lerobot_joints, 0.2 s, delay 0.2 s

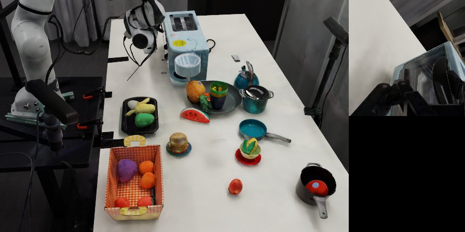R joints 24 24 7 -128 121 127 -34, 474 454 171, 20 94 -29, 60 12 79, 56. Camera 458 -1207 962, 5 77 -64, 100 -7 0
{"j1.pos": 23.9, "j2.pos": 24.2, "j3.pos": 7.0, "j4.pos": -127.9, "j5.pos": 121.2, "j6.pos": 126.6, "j7.pos": -33.8, "grip.pos": 64}

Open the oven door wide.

{"j1.pos": 24.4, "j2.pos": 23.8, "j3.pos": 7.7, "j4.pos": -133.8, "j5.pos": 128.1, "j6.pos": 122.1, "j7.pos": -46.6, "grip.pos": 64}
